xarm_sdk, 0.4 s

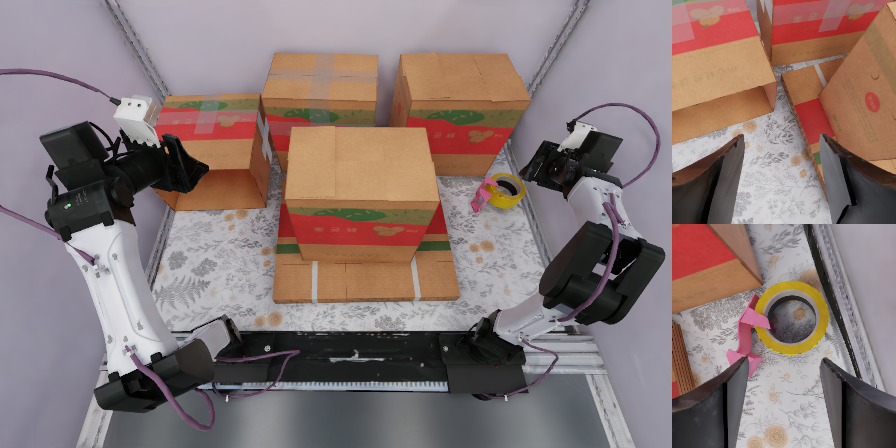R 413 -479 181, 78 -11 -61, -26 -95 -16, 57. L 294 330 380, 86 -33 -38, -32 -94 9, 58. Camera -113 29 855, 49 2 -87, 0 -100 -2
right.set_servo_cartesian([412.8, -478.7, 180.8, -165.5, -50.9, -26.7])
right.set_gripper_position(553)
left.set_servo_cartesian([293.6, 329.6, 380.4, 166.6, -66.7, -6.6])
left.set_gripper_position(564)

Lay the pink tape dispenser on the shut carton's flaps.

right.set_servo_cartesian([426.9, -502.8, 131.2, -175.3, -55.5, -22.5])
right.set_gripper_position(562)
left.set_servo_cartesian([293.1, 324.5, 380.4, 164.8, -66.5, -6.7])
left.set_gripper_position(569)
